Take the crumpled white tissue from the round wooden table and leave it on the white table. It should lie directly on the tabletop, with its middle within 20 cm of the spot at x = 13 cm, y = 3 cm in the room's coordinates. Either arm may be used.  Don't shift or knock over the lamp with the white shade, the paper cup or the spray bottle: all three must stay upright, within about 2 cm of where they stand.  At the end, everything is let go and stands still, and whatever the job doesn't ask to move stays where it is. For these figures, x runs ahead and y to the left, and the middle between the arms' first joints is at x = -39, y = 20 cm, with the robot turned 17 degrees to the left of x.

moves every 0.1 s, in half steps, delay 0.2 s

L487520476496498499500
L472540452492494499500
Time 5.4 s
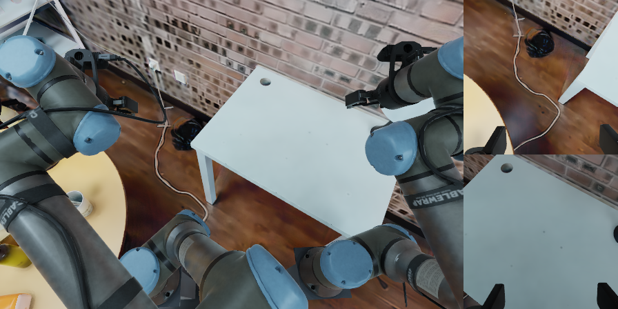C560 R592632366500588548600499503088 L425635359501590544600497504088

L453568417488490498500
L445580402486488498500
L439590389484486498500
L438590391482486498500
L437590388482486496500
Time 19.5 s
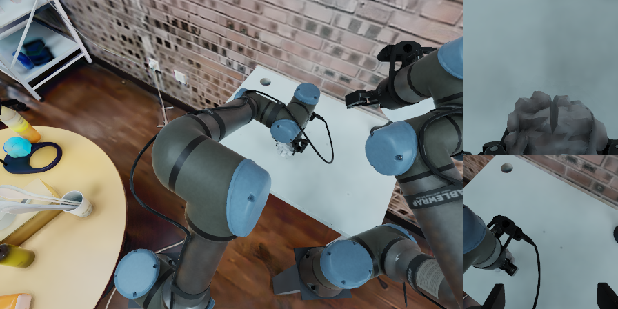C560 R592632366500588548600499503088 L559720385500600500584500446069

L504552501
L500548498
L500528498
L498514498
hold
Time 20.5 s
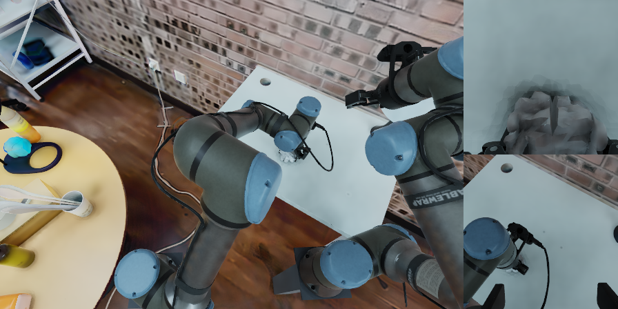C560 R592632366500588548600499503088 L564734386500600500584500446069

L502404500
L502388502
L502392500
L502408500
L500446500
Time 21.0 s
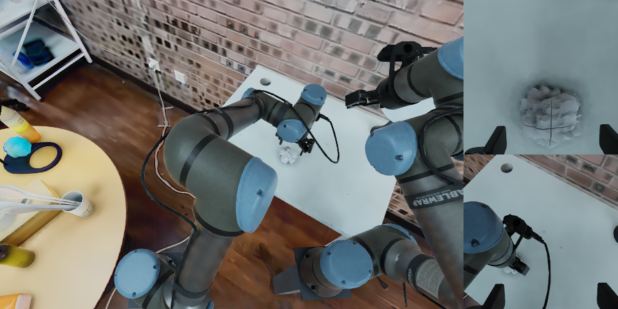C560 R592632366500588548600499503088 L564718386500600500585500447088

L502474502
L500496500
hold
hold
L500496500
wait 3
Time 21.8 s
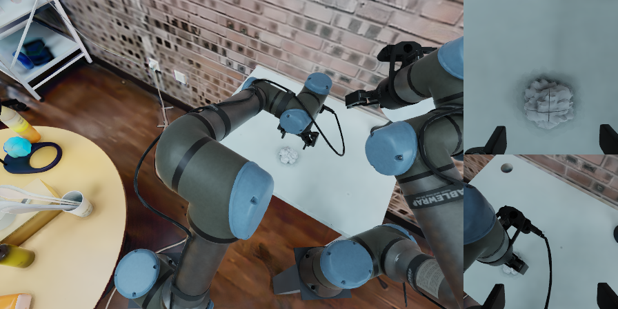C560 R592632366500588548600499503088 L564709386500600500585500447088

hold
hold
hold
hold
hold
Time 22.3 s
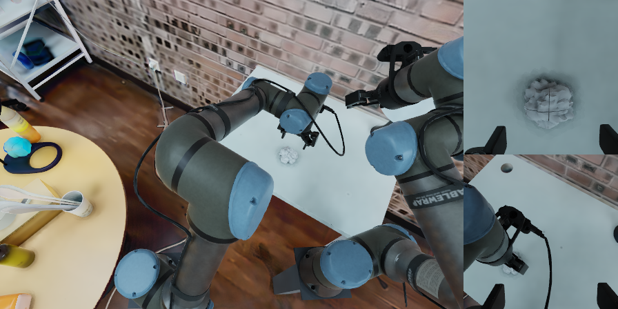C560 R592632366500588548600499503088 L564709386500600500585500447088

hold
hold
hold
hold
hold
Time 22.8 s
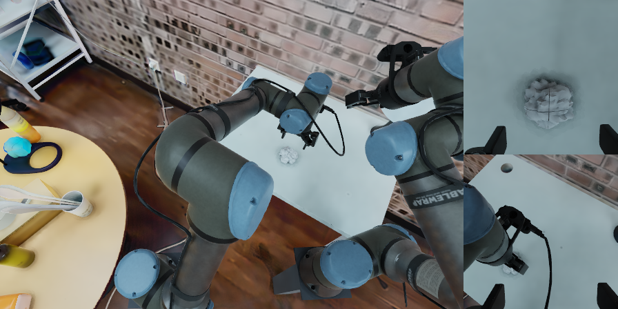C560 R592632366500588548600499503088 L564709386500600500585500447088

hold
hold
hold
hold
hold
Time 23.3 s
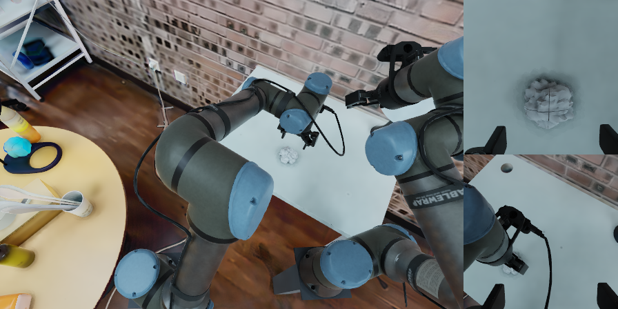C560 R592632366500588548600499503088 L564709386500600500585500447088

done
